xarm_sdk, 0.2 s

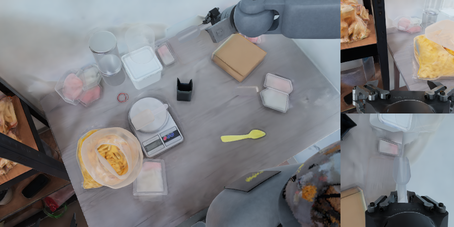R 607 -246 226, 62 -3 -78, 78 13 61, 20. L 297 461 104, 75 -29 -60, -36 -93 0, 103. Camera 127 163 951, 32 -18 -93, -49 -87 0
right.set_servo_cartesian([606.6, -245.6, 225.7, 141.9, 6.0, 94.5])
right.set_gripper_position(166)
left.set_servo_cartesian([297.3, 461.4, 103.9, 180.0, -53.3, -20.9])
left.set_gripper_position(850)

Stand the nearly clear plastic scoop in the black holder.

right.set_servo_cartesian([596.9, -203.0, 237.3, 149.2, 19.5, 108.3])
right.set_gripper_position(43)
